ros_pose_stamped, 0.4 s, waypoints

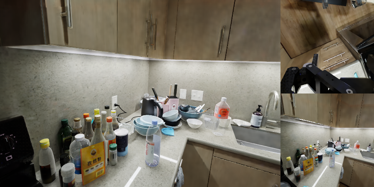R 283 62 376, 0 4 -100, -8 100 4, 88. Camera 293 457 543, 81 -54 -22, -55 -83 4
pose: {position: {x: 0.2834, y: 0.0618, z: 0.3757}, orientation: {x: 0.040, y: -0.999, z: -0.020, w: 0.001}}
gripper: {position: 0.0880}

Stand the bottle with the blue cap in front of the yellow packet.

pose: {position: {x: 0.3305, y: 0.0641, z: 0.3811}, orientation: {x: 0.040, y: -0.999, z: -0.020, w: 0.001}}
